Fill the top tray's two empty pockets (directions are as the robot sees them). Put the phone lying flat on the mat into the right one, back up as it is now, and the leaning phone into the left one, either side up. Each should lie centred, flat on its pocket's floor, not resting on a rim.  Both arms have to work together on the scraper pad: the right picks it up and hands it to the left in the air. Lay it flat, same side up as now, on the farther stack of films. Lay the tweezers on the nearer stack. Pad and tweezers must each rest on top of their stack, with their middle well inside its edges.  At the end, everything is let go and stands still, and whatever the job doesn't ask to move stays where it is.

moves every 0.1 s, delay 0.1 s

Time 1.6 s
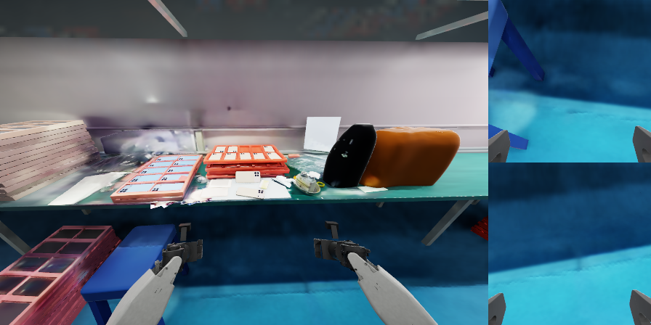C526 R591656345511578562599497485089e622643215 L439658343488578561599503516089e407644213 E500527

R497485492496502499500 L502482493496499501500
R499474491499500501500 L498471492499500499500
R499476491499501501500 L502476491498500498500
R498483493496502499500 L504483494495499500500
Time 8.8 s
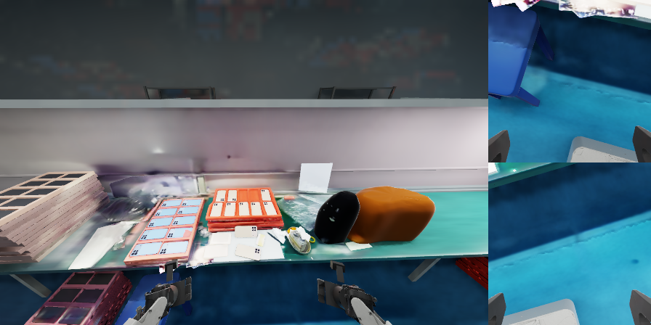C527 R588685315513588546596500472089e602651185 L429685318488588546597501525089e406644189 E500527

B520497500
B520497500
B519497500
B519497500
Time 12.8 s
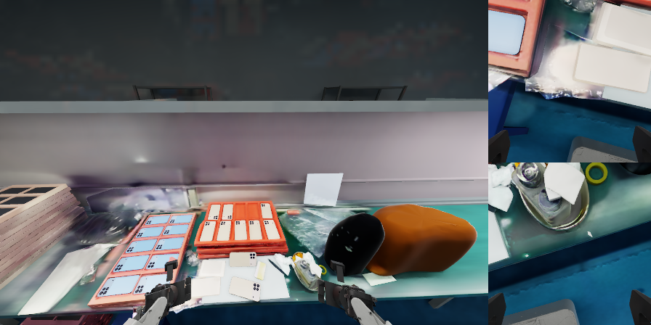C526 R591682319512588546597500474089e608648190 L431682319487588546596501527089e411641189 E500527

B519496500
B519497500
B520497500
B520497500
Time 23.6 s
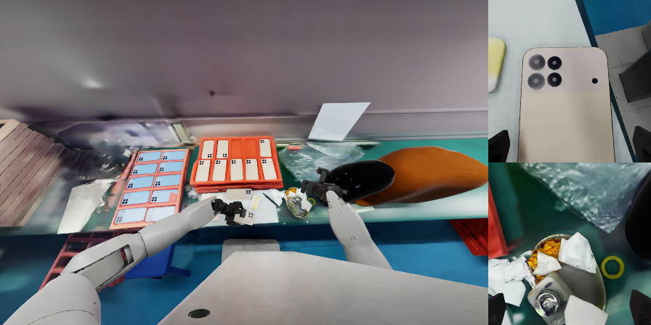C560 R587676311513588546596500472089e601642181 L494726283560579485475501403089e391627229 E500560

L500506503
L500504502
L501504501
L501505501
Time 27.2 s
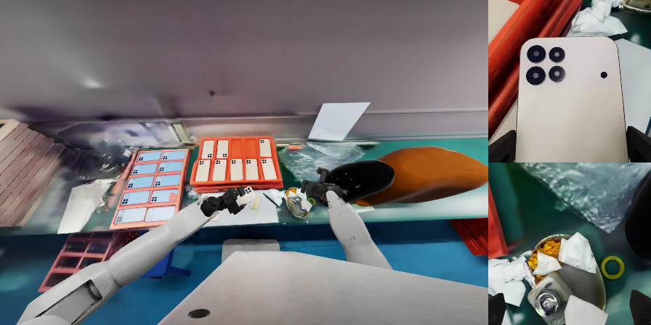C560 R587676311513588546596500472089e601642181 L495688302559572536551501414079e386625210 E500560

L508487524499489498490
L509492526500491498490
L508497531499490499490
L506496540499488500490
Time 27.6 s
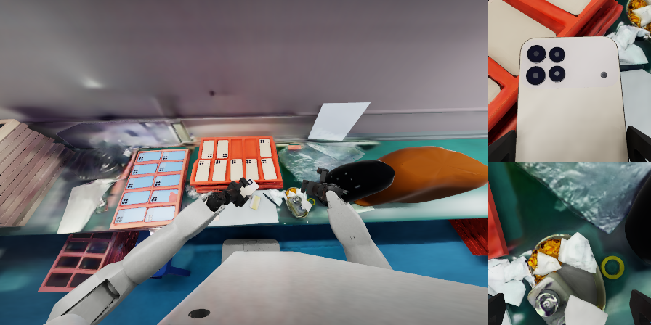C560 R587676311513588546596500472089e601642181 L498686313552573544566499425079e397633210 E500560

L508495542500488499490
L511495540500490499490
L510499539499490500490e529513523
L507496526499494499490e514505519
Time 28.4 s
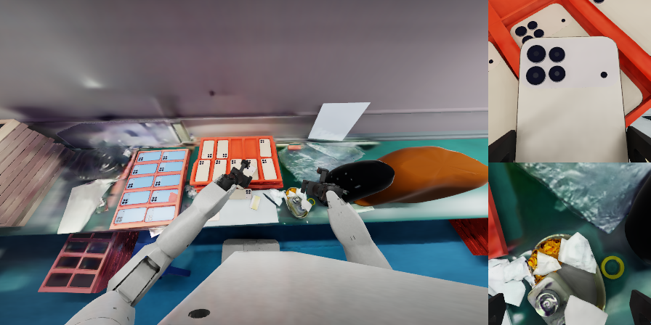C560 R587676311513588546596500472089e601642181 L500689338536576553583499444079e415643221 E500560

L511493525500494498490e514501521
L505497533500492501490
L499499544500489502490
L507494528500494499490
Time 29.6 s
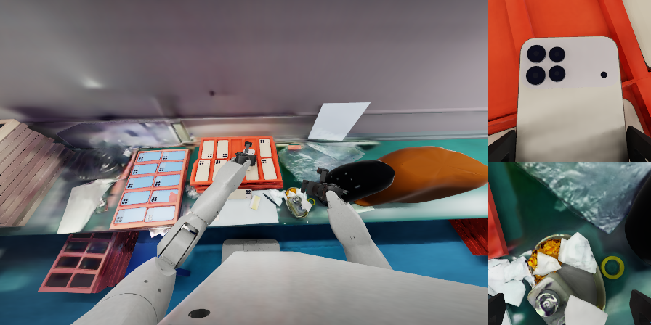C560 R587676311513588546596500472089e601642181 L505695372513581557597500477079e444645245 E500560

L508490529501495499490
L503495536500491501490
L503499539499489501490
L511494526500494499490e517488525
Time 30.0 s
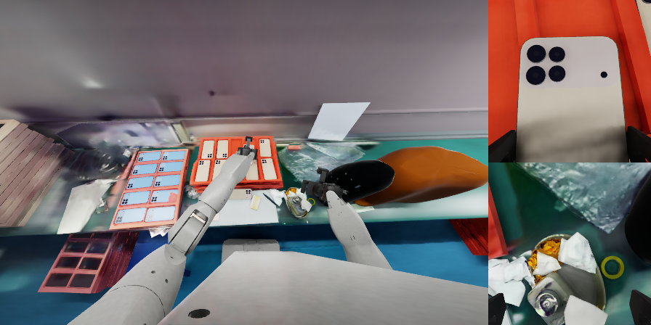C560 R587676311513588546596500472089e601642181 L505696383505582557599502488079e452641255 E500560

L512490522501496499490e511488522
L505493522501496500490
L496496524501494501490
L501496519500495500490
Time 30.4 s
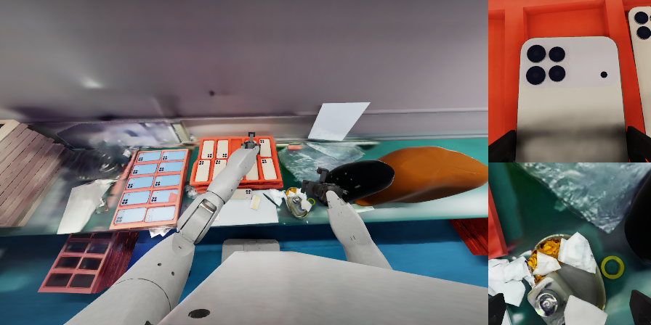C560 R587676311513588546596500472089e601642181 L510695389504582557600500492079e458638262 E500560

L503494515500496500490
L506492513e504490514
L506492512501498499490e501491513
L501494512
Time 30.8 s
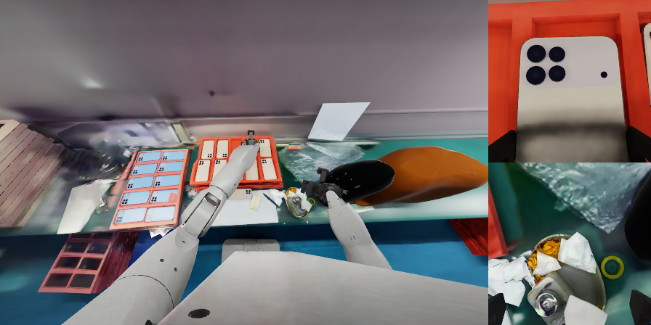C560 R587676311513588546596500472089e601642181 L512696393502583556600500496079e462635267 E500560

L497494513501497501490
L499495512501497501490
L500494508
L504492505
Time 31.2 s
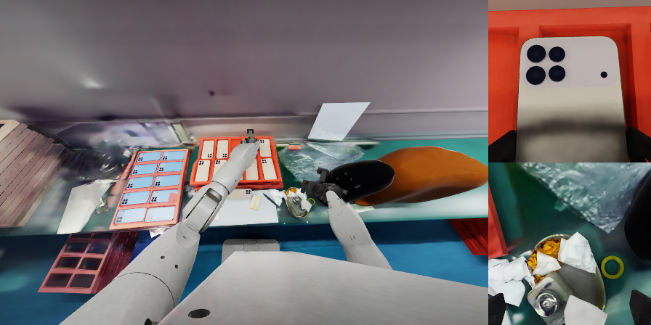C560 R587676311513588546596500472089e601642181 L508697396498583556600502500079e463633269 E500560

L503493504
L501494504
L500494504
L501493504
L501494503
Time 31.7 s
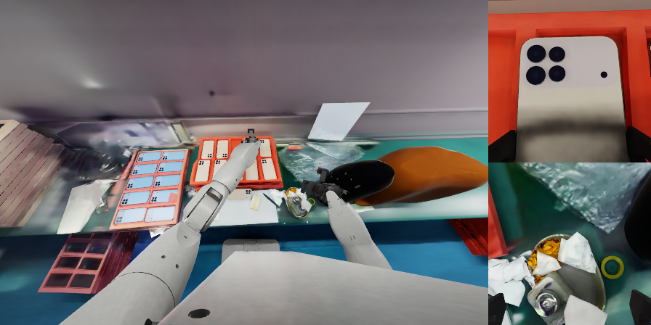C560 R587676311513588546596500472089e601642181 L509696397498583556600502500079e464633270 E500560

L501496502
L500497501
hold
hold
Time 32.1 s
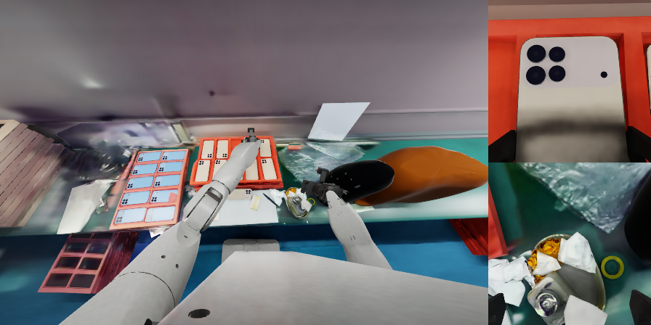C560 R587676311513588546596500472089e601642181 L509695397498582557600502500079e464632270 E500560

hold
hold
L501500502500501499490
L502501505500502498490
L501501507499502498490
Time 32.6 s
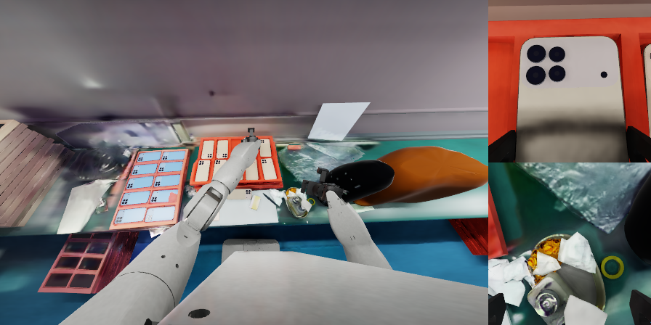C560 R587676311513588546596500472089e601642181 L510695398500582557600501499079e464632271 E500560

L501501507
L503502506
L506503503e498493508
L508503501e498494506
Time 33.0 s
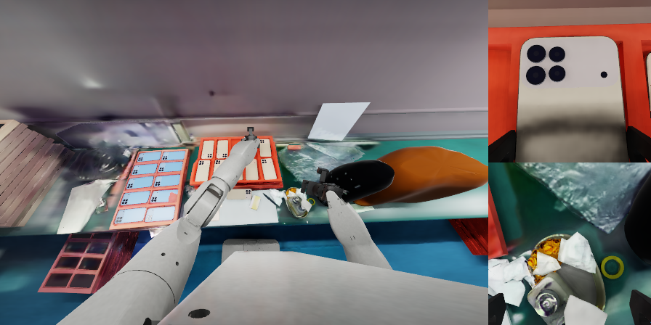C560 R587676311513588546596500472089e601642181 L510697400501583556600500499079e464630273 E500560

L502503502
L496503503
L498502501
hold
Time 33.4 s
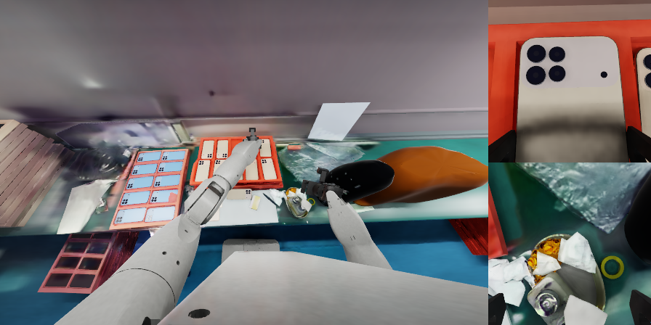C560 R587676311513588546596500472089e601642181 L512698400502583556600499498079e464629275 E500560

hold
hold
L498501500500501500490
L498502500
L497502500
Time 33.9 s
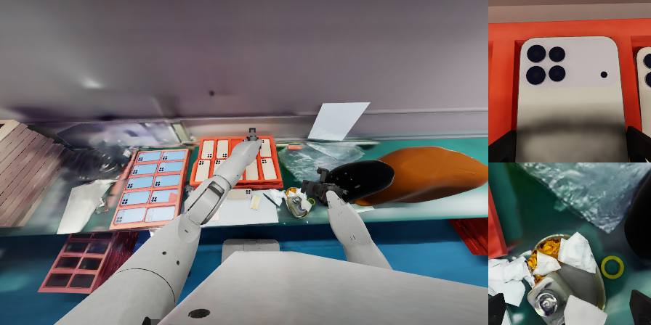C560 R587676311513588546596500472089e601642181 L513699400503583556600498497079e464629275 E500560

L497502501
L498503501
L499503500
L500502500
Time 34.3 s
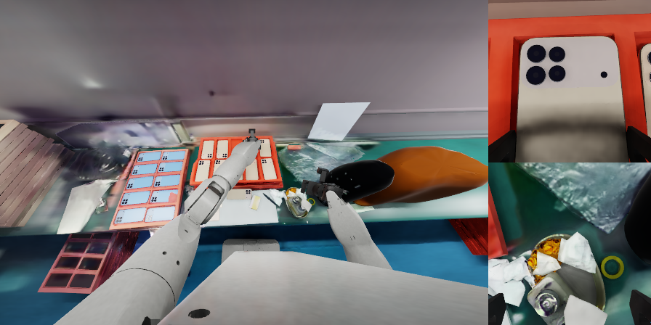C560 R587676311513588546596500472089e601642181 L512700400502583556600499497079e464629275 E500560

L500502500
L499503501e496497503
L500503501e496496504
L499503502
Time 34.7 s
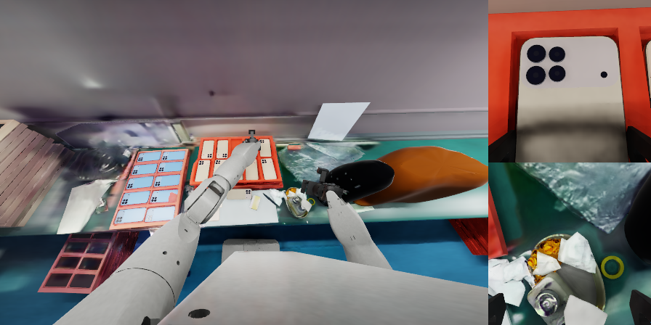C560 R587676311513588546596500472089e601642181 L513702399502583556600499497079e464628275 E500560

L498503502
L499502500
hold
hold
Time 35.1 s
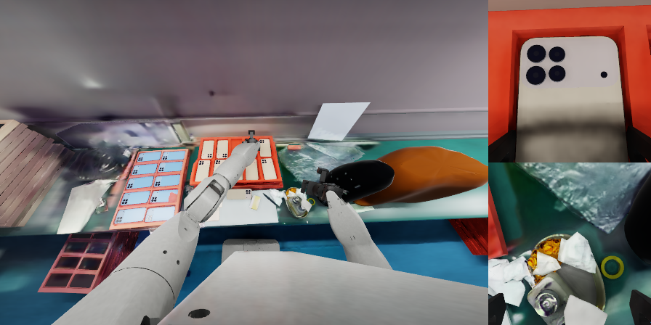C560 R587676311513588546596500472089e601642181 L511703400502583556600499497079e464628276 E500560

hold
L501499500501500500514
L501499500501500500506
hold
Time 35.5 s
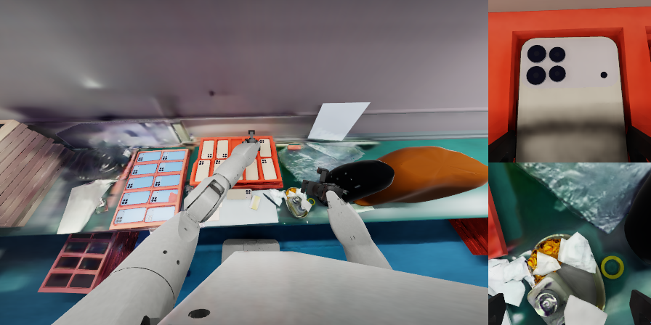C560 R587676311513588546596500472089e601642181 L512703401502582557600499498085e464628276 E500560

L500501498
hold
hold
L500493499
L500484499
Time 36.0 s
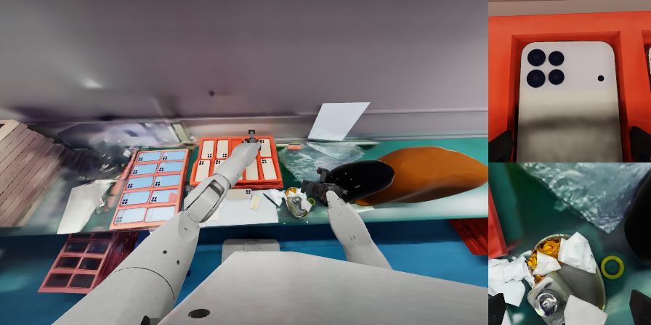C560 R587676311513588546596500472089e601642181 L512702401502582557600499497084e463628276 E500560

L498472486500504500500
L491467472501507500500
L483481463502510501500
L479497459501511502500
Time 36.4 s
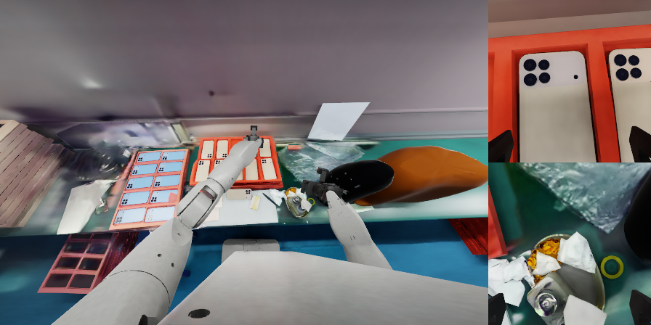C560 R587676311513588546596500472089e601642181 L514687394509579560599497488084e453633269 E500560

L477505459500511502500
L484504475500506502500
L486500477501506501500e463497490
L489495472502509501500e456493490
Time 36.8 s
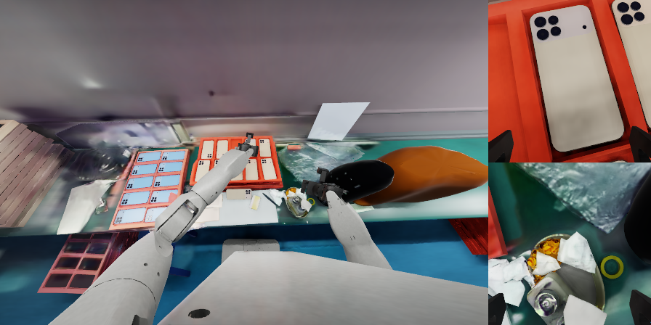C560 R587676311513588546596500472089e601642181 L506691382513580558597500477084e435636261 E500560

L489491464503513500500e447492485
L480495481502506502500
L478500480501506503500
L485498472501509502500
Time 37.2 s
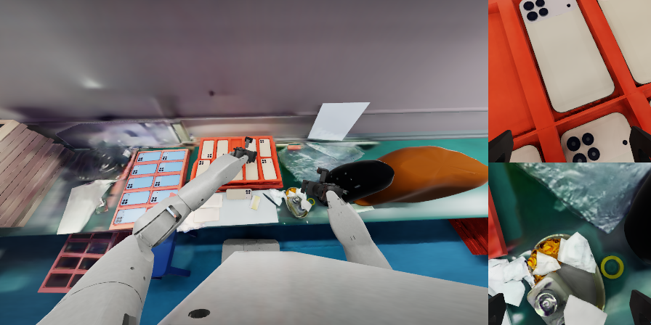C560 R587676311513588546596500472089e601642181 L501687373520579558594502465084e421633257 E500560

L490495462502512500500
L486500477501506501500e467486493
L482501479501506502500e466483495
L483495475502509502500
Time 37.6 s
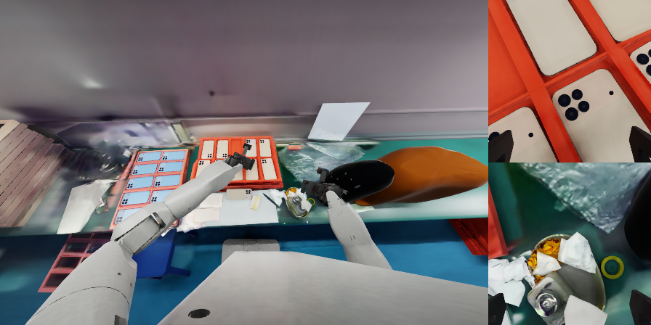C560 R587676311513588546596500472089e601642181 L500689359529579555588502452084e408630252 E500560

L484488471504511501500
L487495481502506501500
L486499478501506501500
L486499471501509501500e470480490
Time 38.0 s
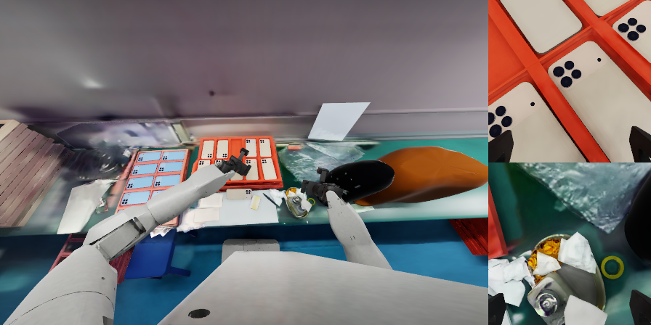C560 R587676311513588546596500472089e601642181 L496684351535576554581504442084e396623249 E500560

L490495462502512501500e466476488
L484498480502506502500
L484496485503506502500
L487497476504510503500
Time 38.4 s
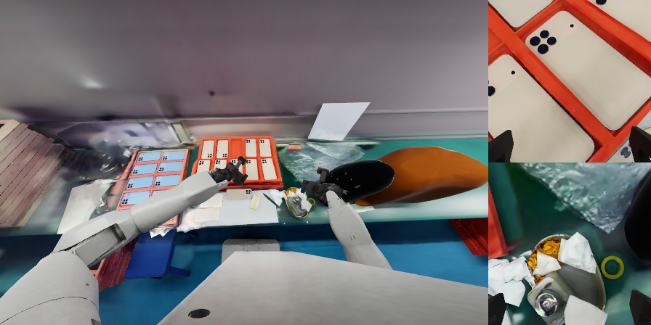C560 R587676311513588546596500472089e601642181 L493684340541576551573505432084e388618246 E500560

L491499466503512502500
L487504467505511504500
L487508468507512506500
L491507476505509504500
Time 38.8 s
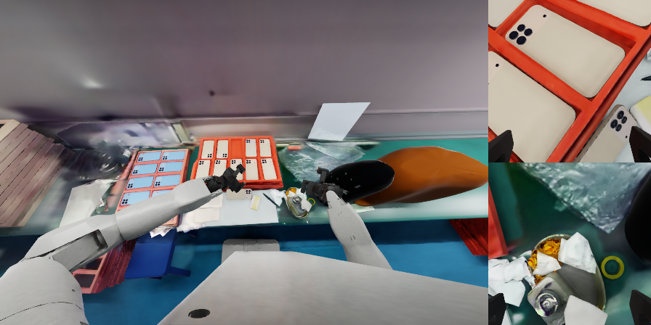C560 R587676311513588546596500472089e601642181 L490684327547574549558516420084e380611242 E500560

L495509476505510504500
L495511476509512507500
L497516471510514508500
L498517472510514507500
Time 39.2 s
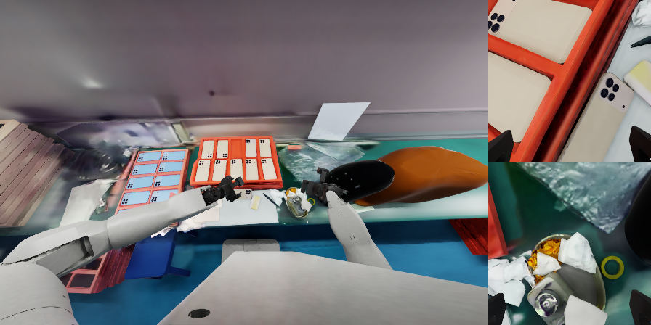C560 R587676311513588546596500472089e601642181 L489690315549572548542529414084e376608238 E500560

L498518477511513508500
L497519480512512508500e499502490
L500520482513511507500e502506490
L500524482513509507500
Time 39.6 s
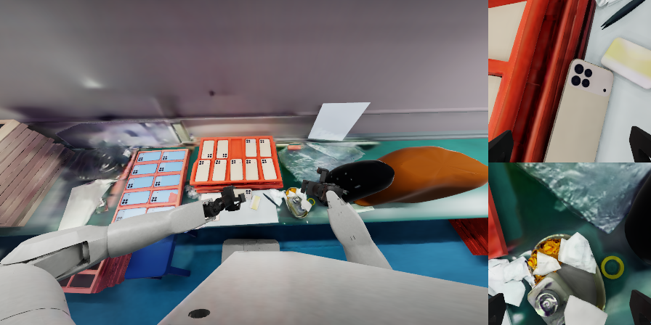C560 R587676311513588546596500472089e601642181 L488696307551568552522548415084e375608236 E500560

L501527484513509507500
L505524489515508506500
L504524497516507505504
L504525499516506505500
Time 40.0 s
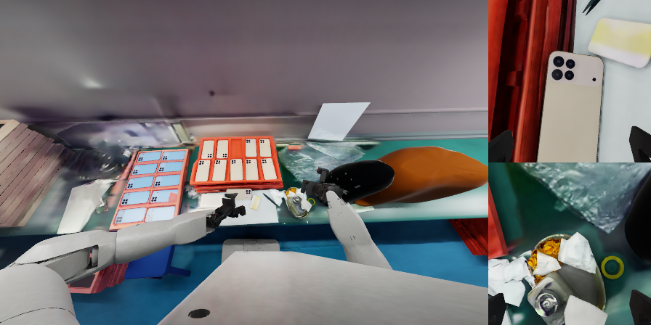C560 R587676311513588546596500472089e601642181 L489706303552561560507567426085e378612234 E500560

L503518498509504503500
L503514501504502501500
L503511507503501500500
L500512509504501501500
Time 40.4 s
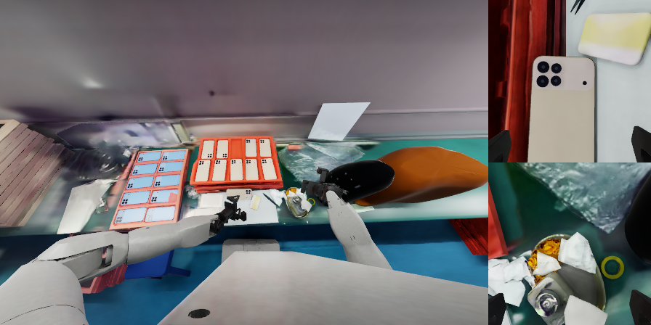C560 R587676311513588546596500472089e601642181 L490713303553557563502574432087e381616234 E500560

L500510507503501501500
L502506506
L502505505502501501500
L501505505
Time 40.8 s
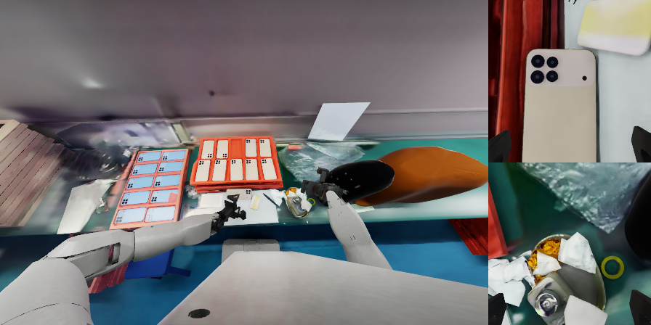C560 R587676311513588546596500472089e601642181 L490716305553555564500576435087e384618235 E500560

L500506506502500501500
L500506506502500500500e506505497
L501503503e504504497
hold
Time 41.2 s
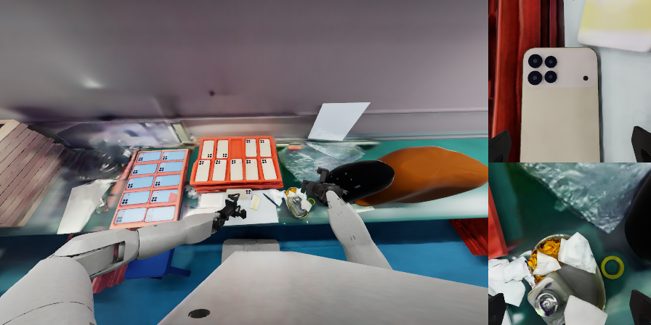C560 R587676311513588546596500472089e601642181 L491718308553554565500577437087e385620236 E500560

L500502497
hold
hold
hold
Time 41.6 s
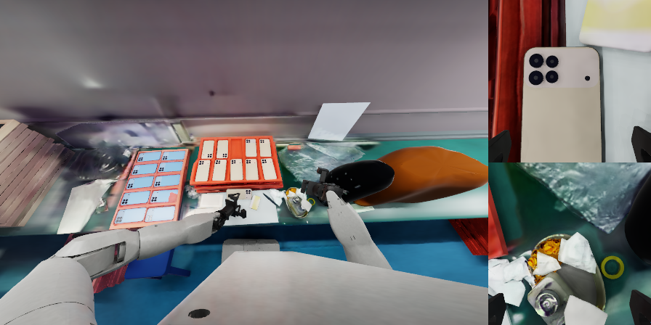C560 R587676311513588546596500472089e601642181 L491719307553554565500577436087e386620235 E500560

hold
L500500503501501501500
L500501506
L500501507
L500500509501501501500
L500500509
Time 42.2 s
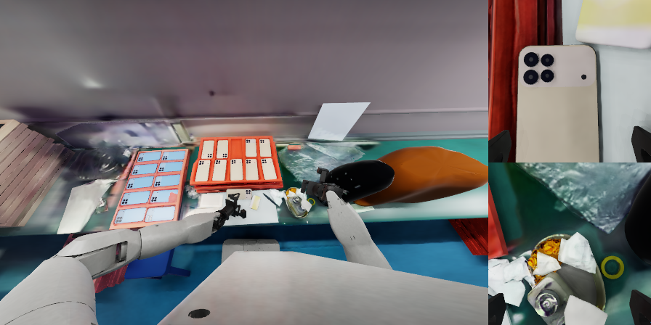C560 R587676311513588546596500472089e601642181 L490720309553554565498578437087e386621236 E500560

L500500509
L500500508500501501500
L500500509
L500498508
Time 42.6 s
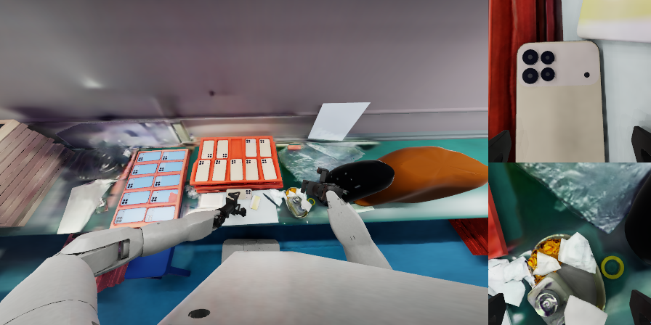C560 R587676311513588546596500472089e601642181 L490721311553555565497578437087e387621237 E500560

L501498508
L501499507
L500499506
L500498504
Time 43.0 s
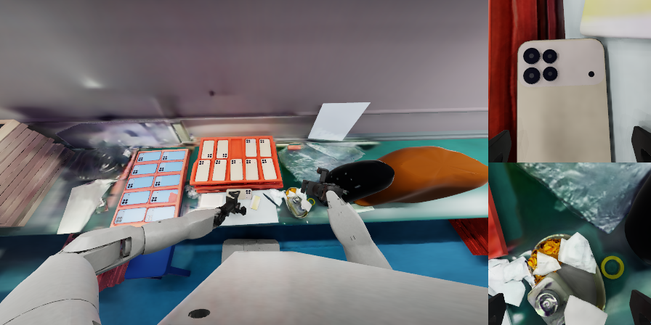C560 R587676311513588546596500472089e601642181 L491721313553555564496578437087e388621238 E500560

L500497503
L500498503
L500498502
L500498501
